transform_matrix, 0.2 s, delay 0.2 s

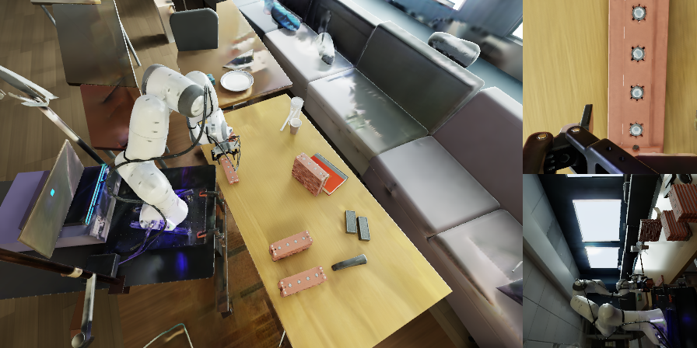R 259 333 50, 8 -24 -97, -96 -28 -1, 89. Camera 379 -481 1173, 6 53 -84, 100 -10 1
matrix: 0.265 -0.961 0.077 0.259 -0.932 -0.276 -0.236 0.333 0.248 -0.009 -0.969 0.050; gripper: 0.089

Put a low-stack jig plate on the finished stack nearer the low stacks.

matrix: 0.270 -0.961 0.055 0.254 -0.932 -0.275 -0.234 0.342 0.240 0.012 -0.971 0.045
